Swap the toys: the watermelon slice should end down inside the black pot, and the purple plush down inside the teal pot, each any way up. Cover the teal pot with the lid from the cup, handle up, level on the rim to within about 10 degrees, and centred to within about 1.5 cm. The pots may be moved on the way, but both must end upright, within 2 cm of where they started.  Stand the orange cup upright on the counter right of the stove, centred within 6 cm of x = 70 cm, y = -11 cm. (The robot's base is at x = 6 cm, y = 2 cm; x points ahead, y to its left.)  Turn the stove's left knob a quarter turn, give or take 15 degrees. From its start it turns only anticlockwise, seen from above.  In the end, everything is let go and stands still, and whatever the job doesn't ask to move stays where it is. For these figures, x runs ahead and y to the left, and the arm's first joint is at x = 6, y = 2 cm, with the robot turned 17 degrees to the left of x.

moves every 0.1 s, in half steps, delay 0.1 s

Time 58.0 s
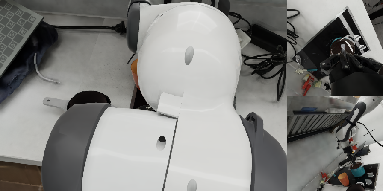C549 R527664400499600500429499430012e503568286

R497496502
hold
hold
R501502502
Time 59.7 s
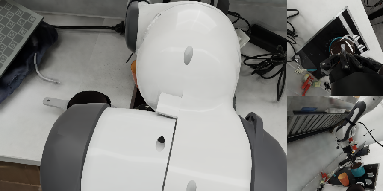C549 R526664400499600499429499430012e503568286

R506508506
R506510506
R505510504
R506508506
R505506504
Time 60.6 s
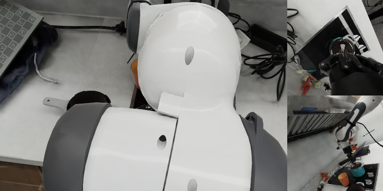C549 R527665400499600499429498430028e503569287

R503504505
R501504506
R501504506
R500504504
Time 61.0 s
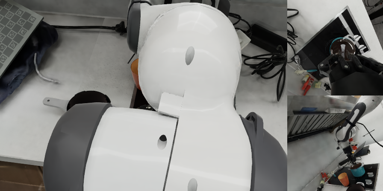C549 R527665400499600499429499430028e504569287

R501504502
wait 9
R499484494
R497466488
R493444492499502498500
R490422494
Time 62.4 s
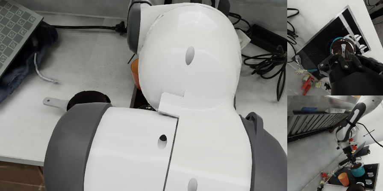C549 R527665401499600500429499430028e503569287

R467424515499524498540
R444434531497546499540
R407456562498578501540
R380476592498598501540
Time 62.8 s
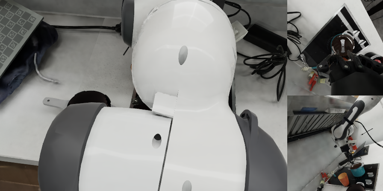C549 R523659405500600502421501439044e502570288

R376500601497604502540
R384516599498602504530
R414520579498584504521
R441516561498566504512
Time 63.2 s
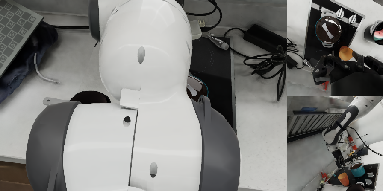C549 R505661418501600503402502482081e496578297

R469498534496542505500
R487482517496526505500
R495470503496516505500
R497466495496510505500
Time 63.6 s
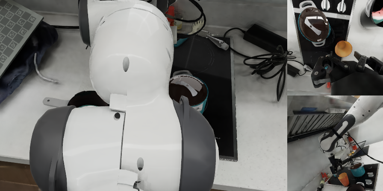C549 R500666425502600503400501503088e493587303

R493466492496508505500
R491470489496506505500
R492476491495504503500
R495486491
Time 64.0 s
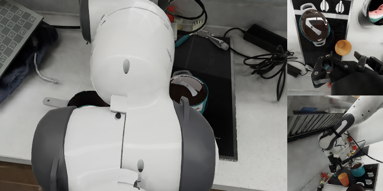C549 R500663425500600502400500506088e493587304

R499494494
hold
R500506500
R500506500
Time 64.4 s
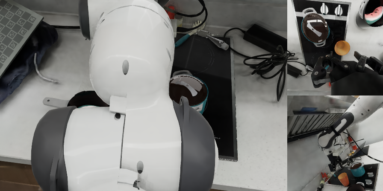C549 R499662424500600501400500506088e493588304

hold
hold
hold
hold
